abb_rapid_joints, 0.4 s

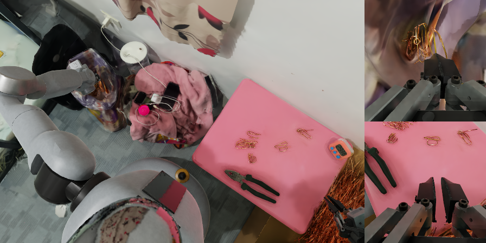R joints -138 20 101 102 42 -11 -70, 344 -407 790, 36 61 -71, 86 -51 0, 11. L joints 41 -24 52 -64 -144 -6 -23, 255 625 320, 17 28 -95, 91 -42 4, 1. Camera 154 7 1669, 14 10 -98, 58 -81 0
T_ROB_R: MoveAbsJ [-137.5,20.2,101.4,101.6,42.3,-11.4,-70.1], vmax, fine, tool0;
T_ROB_R: g_MoveTo 11.1;
T_ROB_L: MoveAbsJ [40.7,-23.6,51.8,-64.4,-144.1,-5.6,-23.1], vmax, fine, tool0;
T_ROB_L: g_MoveTo 0.8;

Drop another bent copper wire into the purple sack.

T_ROB_R: g_MoveTo 12.0;
T_ROB_L: MoveAbsJ [42.3,-40.4,50.3,-36.0,-140.9,1.6,-16.1], vmax, fine, tool0;
T_ROB_L: g_MoveTo 0.0;
